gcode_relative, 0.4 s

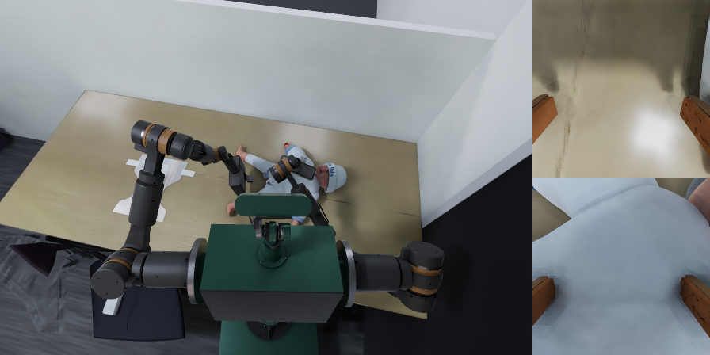R 471 -126 101, 39 -18 -90, -43 -90 -1, 72. L 433 118 28, 1 -20 -98, -100 -7 1, 72. Camera -148 8 1141, 49 1 -87, 1 -100 0

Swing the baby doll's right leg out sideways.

T2 G91 G1 X-18.3 Y-1.3 Z-0.2 A0.0 B0.0 C0.0 S71.6
